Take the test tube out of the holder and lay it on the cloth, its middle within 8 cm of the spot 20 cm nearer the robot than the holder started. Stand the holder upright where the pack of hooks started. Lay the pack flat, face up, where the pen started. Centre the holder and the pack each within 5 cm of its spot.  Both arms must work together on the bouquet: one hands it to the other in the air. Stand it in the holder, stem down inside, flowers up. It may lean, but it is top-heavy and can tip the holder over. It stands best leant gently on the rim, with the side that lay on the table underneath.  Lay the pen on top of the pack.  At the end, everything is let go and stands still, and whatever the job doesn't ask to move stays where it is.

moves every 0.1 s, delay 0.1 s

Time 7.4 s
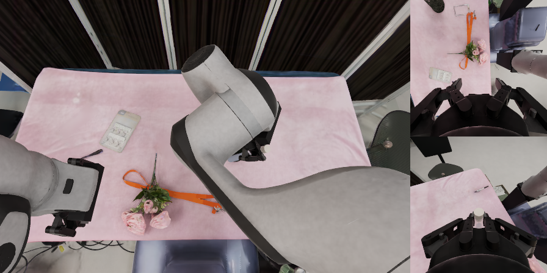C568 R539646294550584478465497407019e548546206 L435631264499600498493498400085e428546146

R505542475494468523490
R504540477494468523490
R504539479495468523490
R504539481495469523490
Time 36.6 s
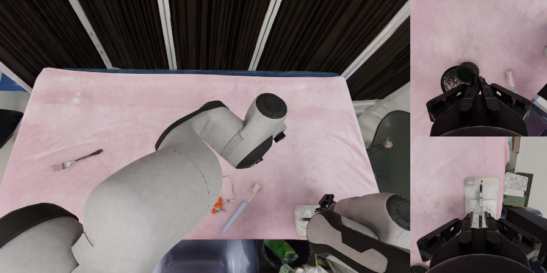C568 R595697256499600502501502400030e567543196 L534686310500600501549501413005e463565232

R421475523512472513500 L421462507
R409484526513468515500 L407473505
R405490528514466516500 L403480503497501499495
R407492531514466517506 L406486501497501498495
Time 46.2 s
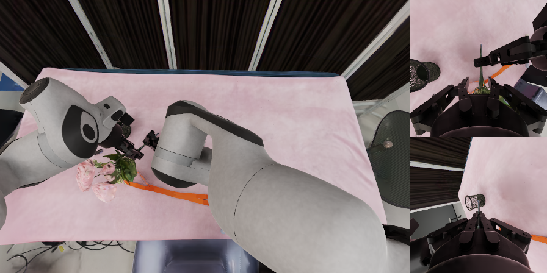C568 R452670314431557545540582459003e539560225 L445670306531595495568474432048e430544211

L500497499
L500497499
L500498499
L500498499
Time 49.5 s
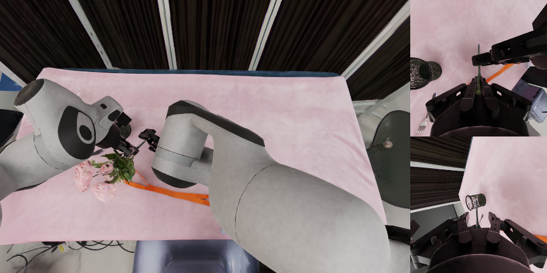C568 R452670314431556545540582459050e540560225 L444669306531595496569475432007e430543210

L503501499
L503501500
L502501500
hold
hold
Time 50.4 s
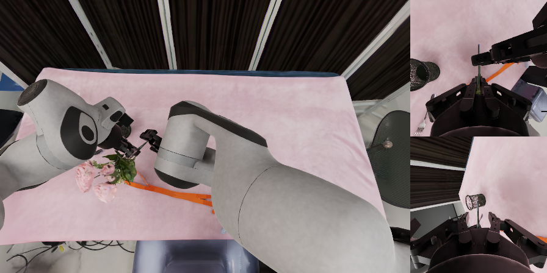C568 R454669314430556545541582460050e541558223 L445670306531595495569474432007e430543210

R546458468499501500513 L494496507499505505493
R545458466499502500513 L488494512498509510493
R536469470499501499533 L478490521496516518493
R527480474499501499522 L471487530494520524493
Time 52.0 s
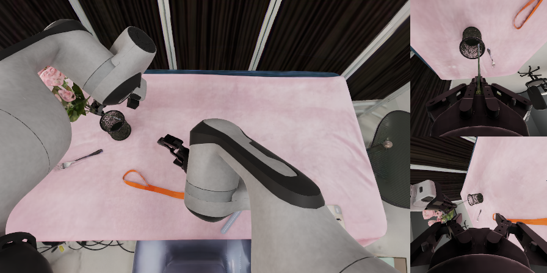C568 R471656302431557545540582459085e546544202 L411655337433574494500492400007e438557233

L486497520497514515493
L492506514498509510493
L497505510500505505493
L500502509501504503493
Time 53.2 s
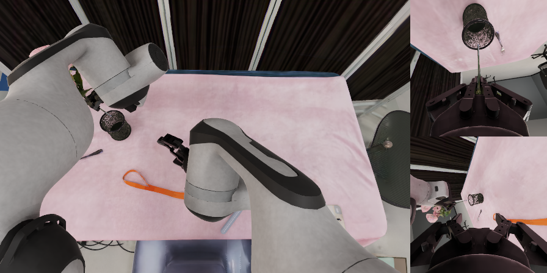C568 R471655302431556545540582459085e546544201 L406656344421562503487488402007e441561237

L499501498
L499501498
L500501498
L500501498
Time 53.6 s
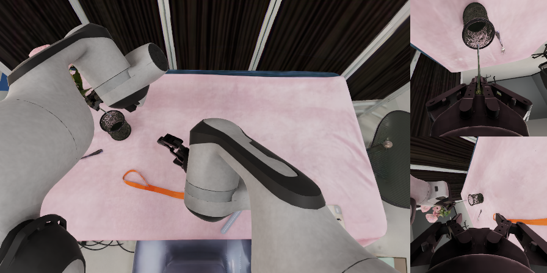C568 R471655302431557545540582459085e546544201 L406656344421561503486488402007e441561237

L500501498
L501513497
L502524495499500498494
L503535495
L504542496500499497494
L505545498500498497494
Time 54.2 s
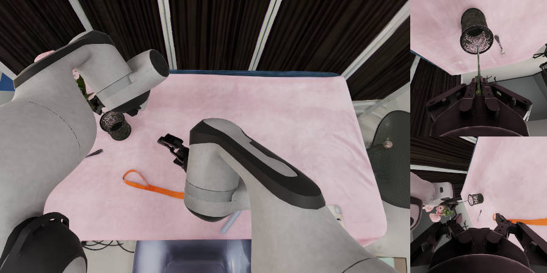C568 R471655302431557545541582459085e546544201 L407662343422563504485487402007e441562238

L505545499500498497494
L505542499500498497494
L505539500500497496494
L504531501501497497494
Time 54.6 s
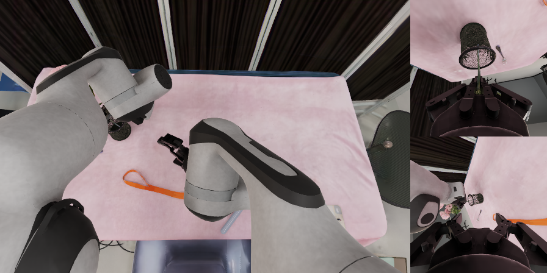C568 R471656302431557545540582459085e546544202 L409674342423564503484485402007e442566242

L503524502501497497494
L504519503502497498494
L504516503502497498494
L503511504502497499494
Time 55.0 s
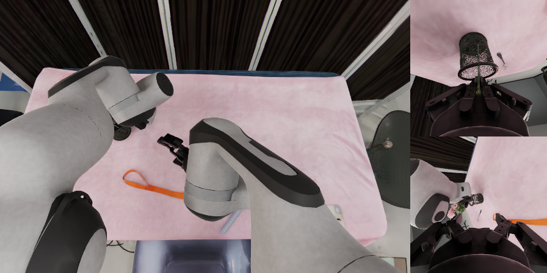C568 R471656302431557545540582459085e546544202 L409682341424565503484485403007e442569244

L502508504502497499494
L502505505502497499494
L502503505502497499494
L502503505502498499514
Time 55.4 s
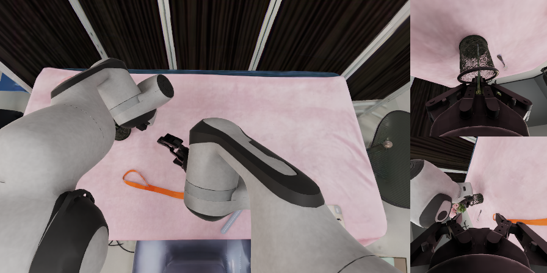C568 R471656302431557545540582459085e546544202 L409683340424565502484485402007e442569245

L502503505502498499514
L502503504501498499514
L502504503
L502504501
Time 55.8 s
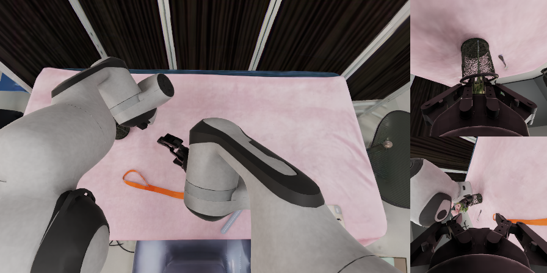C568 R471656302431557545540582459085e546544202 L410683342424565503485487402020e442570245

L501503499
L501501498
L500499497
L500499497
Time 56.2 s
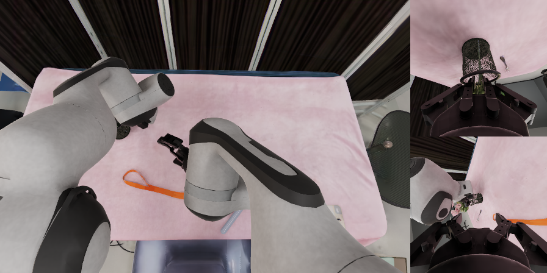C568 R471656302431557545540582459085e546544202 L410685342425566503485487402020e442571246

L500498497
L501498498
L508489499
L515481499
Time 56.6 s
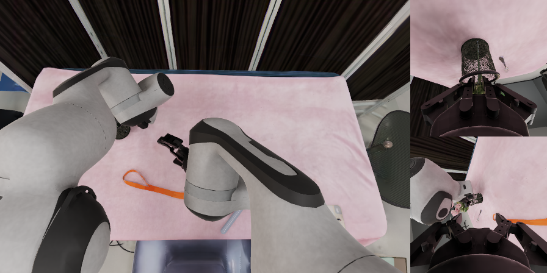C568 R471656302431557545540582459085e546544202 L410685342425566502486487402020e442571246

L522472500
L526465499
L528460497
L528458496
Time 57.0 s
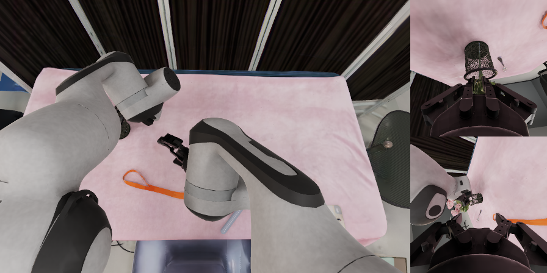C568 R471656302431557545540582459085e546544202 L416679343425566501488488402020e443570245

L528455496499502500520
L529453496499502500520
L531449496499502500540
L533445496498502500537
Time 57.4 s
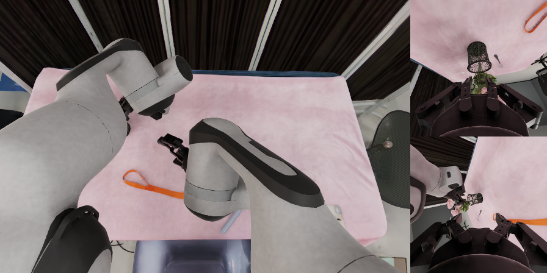C568 R471656302431557545540582459085e546544202 L425668342425566501488488401038e446566241

L528452496498502500540
L522461497499502500532
L511476497499502500519
L503488497499502500506
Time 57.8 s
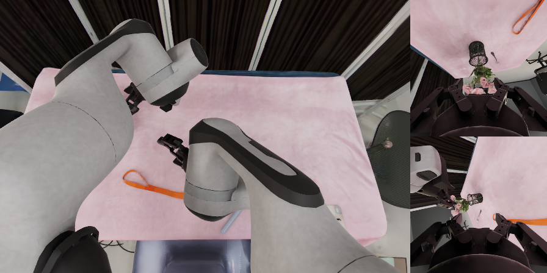C568 R471656302431557545541582459085e546544202 L434655342425566501488488401082e448563237

L498495496
L497497496
L497497496
L497497496
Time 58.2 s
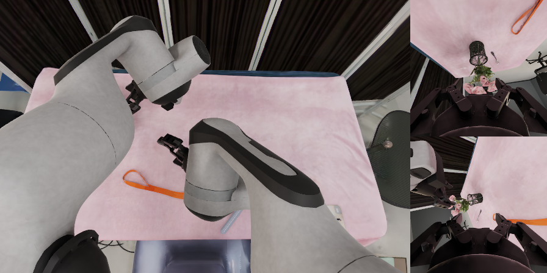C568 R471656302431557545541582459085e546544202 L435653342425566502487488402085e448562237

L497497496
L498497496
L499497497
L500497497
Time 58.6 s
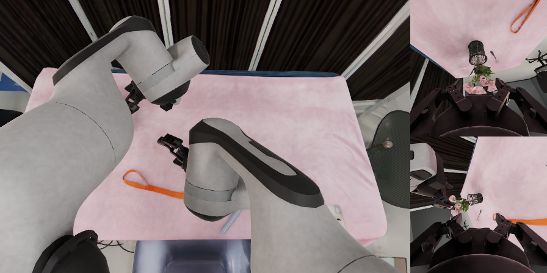C568 R471656302431557545541582459085e546544202 L434653342425566501487487402085e448562237

L501498499
hold
hold
L501501502
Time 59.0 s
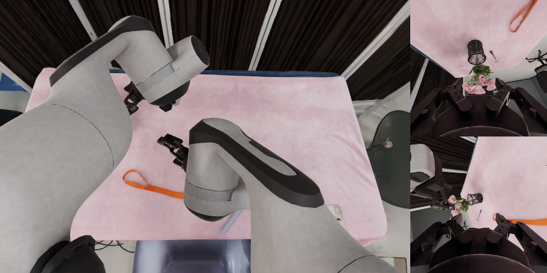C568 R471656302431557545541582459085e546544202 L434652341425566502486487402085e448561236

L500501501
hold
hold
hold
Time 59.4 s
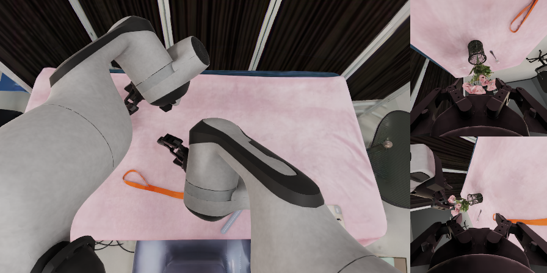C568 R471656302431557545541582459085e546544202 L434652341425566502486487402085e448561236

hold
hold
hold
hold
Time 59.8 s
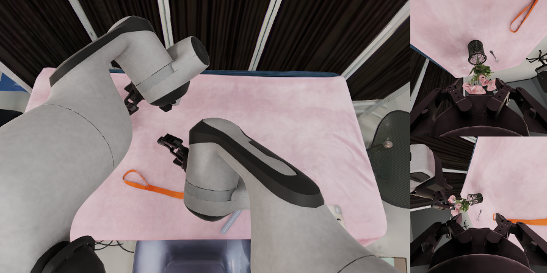C568 R471656302431557545541582459085e546544202 L434652341425566502486487402085e448561236

hold
hold
hold
hold
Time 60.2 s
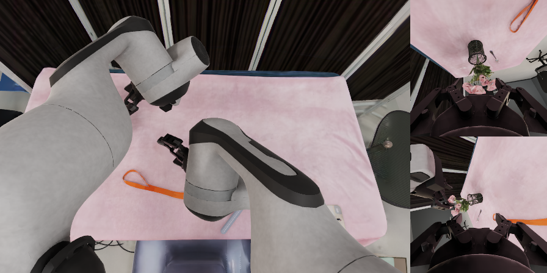C568 R471656302431557545541582459085e546544202 L434652341425566502486487402085e448561236

hold
hold
hold
hold
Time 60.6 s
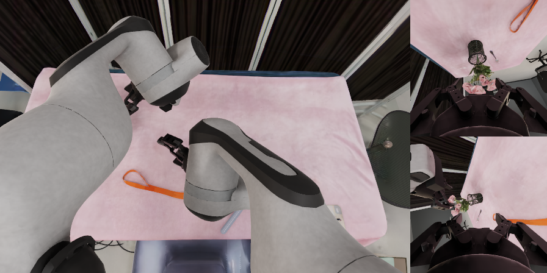C568 R471656302431557545541582459085e546544202 L434652341425566502486487402085e448561236

done
